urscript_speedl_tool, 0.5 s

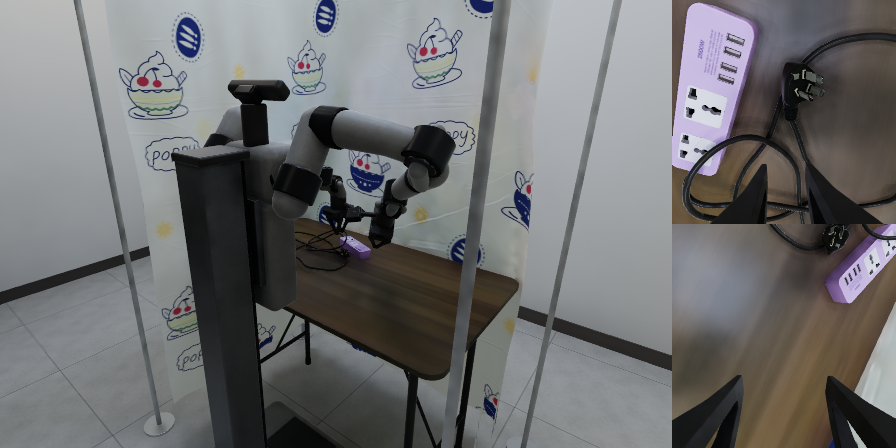R 127 473 1162, -13 84 53, 16 -50 85, 51. L 11 528 1374, 2 100 4, -65 5 -76, 24. Camera 628, 0 34 94, 100 0 0

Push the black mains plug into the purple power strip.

speedl(in_tool([0.000, 0.000, 0.000, 0.00, 0.00, 0.00]), a=5) # right
rq_move(108) # right
speedl(in_tool([0.004, 0.010, 0.088, 0.21, 0.00, 0.00]), a=5) # left
rq_move(182) # left
